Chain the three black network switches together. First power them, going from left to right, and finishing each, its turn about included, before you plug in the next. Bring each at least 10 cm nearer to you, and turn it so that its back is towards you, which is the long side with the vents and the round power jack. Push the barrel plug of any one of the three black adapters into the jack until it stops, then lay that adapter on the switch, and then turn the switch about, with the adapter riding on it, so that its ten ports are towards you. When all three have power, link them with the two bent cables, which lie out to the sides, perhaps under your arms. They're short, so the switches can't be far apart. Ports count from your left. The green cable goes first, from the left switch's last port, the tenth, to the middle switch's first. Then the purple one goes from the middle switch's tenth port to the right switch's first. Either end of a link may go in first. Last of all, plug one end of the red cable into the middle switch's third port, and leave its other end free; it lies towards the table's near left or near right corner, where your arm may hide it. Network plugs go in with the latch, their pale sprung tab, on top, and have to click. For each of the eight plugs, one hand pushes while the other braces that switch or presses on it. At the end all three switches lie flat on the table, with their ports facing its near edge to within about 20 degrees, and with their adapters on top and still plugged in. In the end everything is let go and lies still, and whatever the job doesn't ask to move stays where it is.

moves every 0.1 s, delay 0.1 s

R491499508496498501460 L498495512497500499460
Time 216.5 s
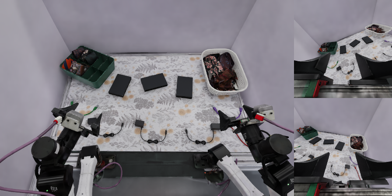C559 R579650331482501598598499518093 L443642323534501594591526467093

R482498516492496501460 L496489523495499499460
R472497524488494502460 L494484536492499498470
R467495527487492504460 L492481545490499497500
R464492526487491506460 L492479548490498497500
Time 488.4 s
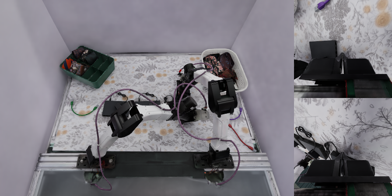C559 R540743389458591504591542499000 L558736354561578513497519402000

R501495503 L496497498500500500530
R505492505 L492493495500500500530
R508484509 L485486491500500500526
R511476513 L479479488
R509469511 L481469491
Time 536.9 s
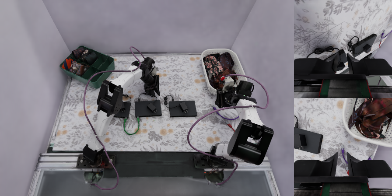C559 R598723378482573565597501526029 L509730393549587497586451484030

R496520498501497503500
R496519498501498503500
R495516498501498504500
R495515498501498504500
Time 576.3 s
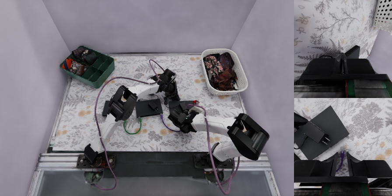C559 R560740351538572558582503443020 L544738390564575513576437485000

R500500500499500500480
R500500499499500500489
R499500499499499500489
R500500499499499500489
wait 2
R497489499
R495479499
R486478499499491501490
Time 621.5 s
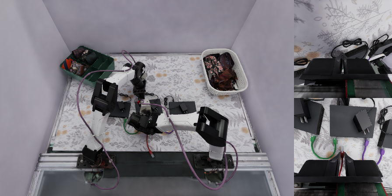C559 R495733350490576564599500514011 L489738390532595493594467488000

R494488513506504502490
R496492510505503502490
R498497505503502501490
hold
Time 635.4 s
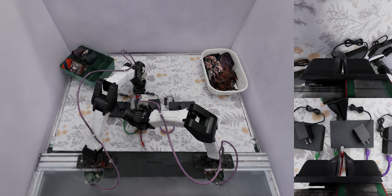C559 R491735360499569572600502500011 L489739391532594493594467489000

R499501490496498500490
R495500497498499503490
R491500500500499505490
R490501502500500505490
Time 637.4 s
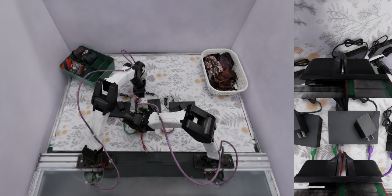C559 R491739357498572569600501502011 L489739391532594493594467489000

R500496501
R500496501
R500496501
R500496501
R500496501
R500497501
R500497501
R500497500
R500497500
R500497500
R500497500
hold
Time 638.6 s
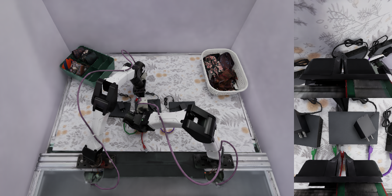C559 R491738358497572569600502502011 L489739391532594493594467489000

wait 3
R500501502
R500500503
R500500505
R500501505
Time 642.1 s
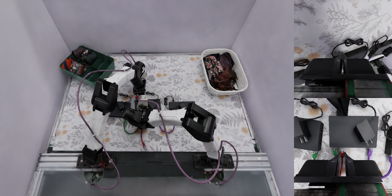C559 R490738361497572569600502502011 L489739391532594493594467488000

R497487531510507506490 L501501485494501501500
R497484533512508506490 L500503479491501501500
R497483532512508506490 L499504475489501502500
R497482534512508506490 L499504473488501502500
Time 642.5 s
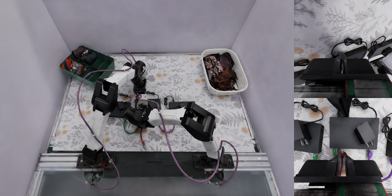C559 R490738363497571570600503501011 L490738392532594495594467488000

R497482532512508506490 L499504472488501502500
R498482530511507506490 L499504473488501502500
R498483528511507506490 L498504472487501502500
R498483528511507506490 L498504472487501502500
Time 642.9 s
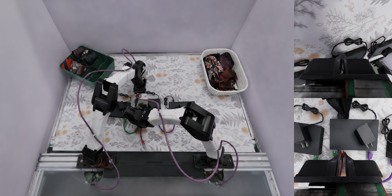C559 R490738364497570571600503500011 L490738392532594495594467487000

R498483528511507506490 L498504472487501502500
R498483528511507506490 L498504472487501502500
R498487519507505504490 L498503482492501501500
R499490512504503502490 L498503489495500501500
R500493507502502501490 L498503495497500501500
R500493507502502501490 L499503496
R500495503501501501490 L499503495
R501496499499500500490 L499503495
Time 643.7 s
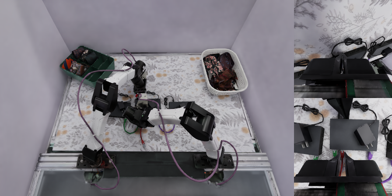C559 R490738364497570571600504500011 L490738393533594496594467487000

R501497496498499499490 L498503495
R501499493497498499490 L498503495
R501499492496498498490 L498504495
R501499492497498499490 L498504498
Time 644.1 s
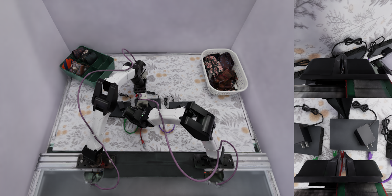C559 R490738364497570571600503500011 L490738393532594495594467487000

R501499492497498499490 L498504501
R500499493497498499490 L498503503
R500500493497498499490 L498502503
R500499493497498499490 L499501503
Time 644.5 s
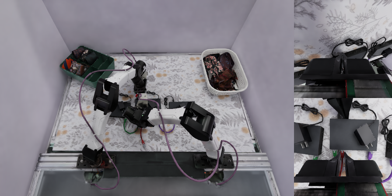C559 R490738364498571571600503500011 L490739392531595492594468488000

R500499493497498499490 L499500503
R500499493497498499490 L499500503
R500500494 L499500503
R500500495 L499500504
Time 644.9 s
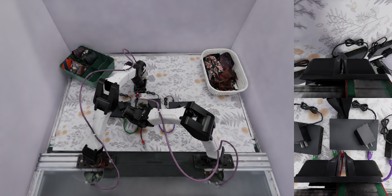C559 R490738364498572570600502501011 L490739392531595492594468489000

R500500496 L500500504
R500500497 L500500504
R500499498 L500500504
R501499498 L500500504
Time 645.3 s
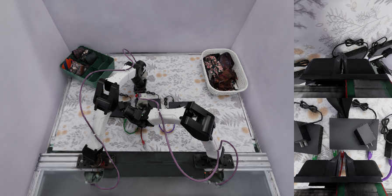C559 R490738364498572569600502501011 L490739392531595491594468489000

R500499498 L500500503
L501500503
L500500503
hold
L500500502
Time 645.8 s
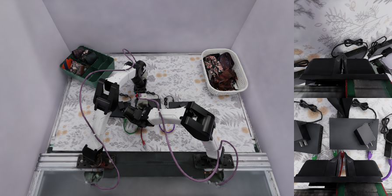C559 R491738363498573569600502501011 L490739392531595491594468488000

hold
hold
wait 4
R500500500500500500515 L497495503
R500500500500500500515 L495491505
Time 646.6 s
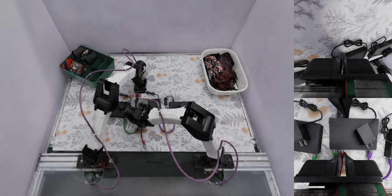C559 R491738363498573569600502501012 L490739392532594492594467488000

R500500500500500500514 L493481508
L489473510
R501493493 L486465503
R501487485 L485460496497498502500
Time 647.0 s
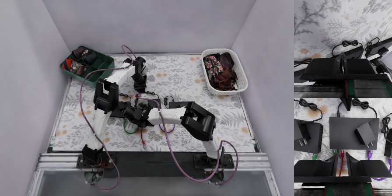C559 R491738363498573568600502502025 L490732398534594496593466487000

R502481482 L478462483497495503500
R501479483 L473460476499492504500
R503480488 L469458474502490504500
R504486495501503499500 L473457482505491503500
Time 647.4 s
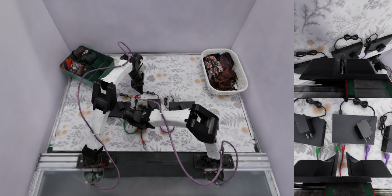C559 R490732357495574567600502504025 L484726393531595493595469491000

R507487499501504500500 L476460488507491502500
R508487501501504500500 L478472489506491502500
R509486501501504501500 L478483486503491503500
R508486502501504501500 L480485489504492502500
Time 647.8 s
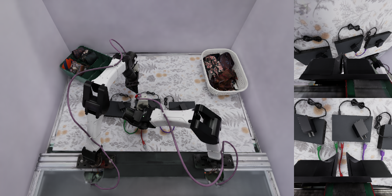C559 R492729356496574567600502503025 L478718388530595498595470496000

R507488503501503502500 L483483494505493502500
R506491503501503501500 L486483496506494501500
R505494503500503501500 L487483496506494501500
R506496503 L487485495505494501500
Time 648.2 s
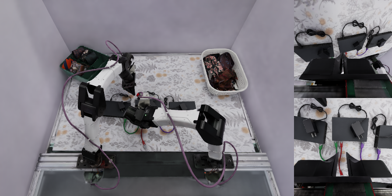C559 R493724355495574567600503503025 L475716386529596501596471498000

R506496503500503500500 L487485495505494501500
R505495504500503501500 L487485496505494501500
R504496504500503501500 L489486497504495501500
R502498504500503501500 L492487498504496501500
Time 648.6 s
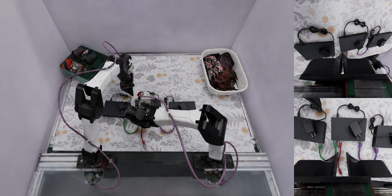C559 R494723355496574567600503503025 L473715385529596503596471500000

R502500504500503501500 L494489499503496501500
R501501504500503501500 L494490499503497501500
R500501504500503501500 L494490499503497501500
R500501504 L495489499503497501500
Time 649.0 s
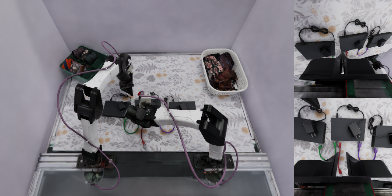C559 R494723355496574567600503502025 L472715385528596504596472501000

R500501503 L495490499503497500500
R500502501 L496492499502498500500
R501504500 L498497499
R501504500
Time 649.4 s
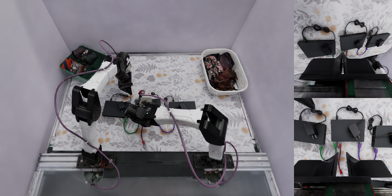C559 R494722356496574567600505500025 L471711385528596508596472502000

R500503500 L501504500
R500503500 L501504500
R500503500 L501504500
R500503500 L501504500
R500503500 L501504500
R500503500 L501504499
R500503500 L501503500
R500503500 L501503500
L501503500
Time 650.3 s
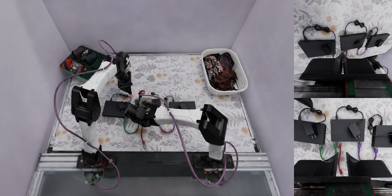C559 R494723356497574567600504500025 L471711385528596508596472502000

L501503500
L501502500
hold
hold
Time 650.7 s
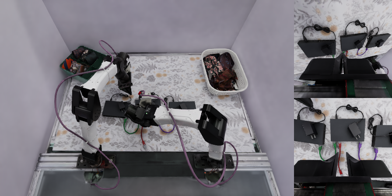C559 R494723356497574567600504500025 L471712385528596507596472503000

R512491501499501503540 L488495492502497500540
R525483501497503505540 L477491484504494501540
R536475501496504507540 L465486476506491501540
R532476499496503507516 L471478484508491500540
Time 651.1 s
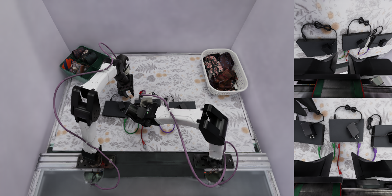C559 R499722357498575566600505497068 L467715379526597504596474506042

R534478497495502508512 L471472489512490499539
R537487493494501507500 L471475489512490500526
R546495492491502506500 L464482480510489501500
R535495494493501505500 L471485486508491501500
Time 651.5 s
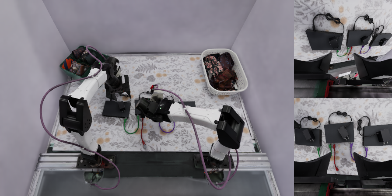C559 R509716357496577564599512491079 L458709374525596514595473512080

R533491494494500506500 L470482487509491500500
R534494492493499506500 L470482486509491500500
R545496491492500506500 L463485479509490500500
R535495493494500505500 L471485484508492500500
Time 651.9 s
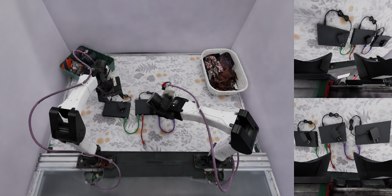C559 R520713358495579561598517486079 L448705369524595521594472521080

R534494492494499505500 L472483484509493500500
R533497490493498505500 L471485483508494500500
R542500489491499505500 L464488476507492500500
R534499491492499504500 L473488480506494500500
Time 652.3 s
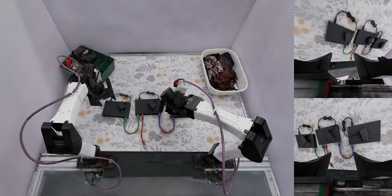C559 R531710358493581559596522480079 L438701364521593531591470528080

R532497489493498505500 L475486479507495500500
R531499488492497505500 L475487477507496499500
R540499488491498506500 L469488472507495498500
R531499489493498505500 L476490477505496499500
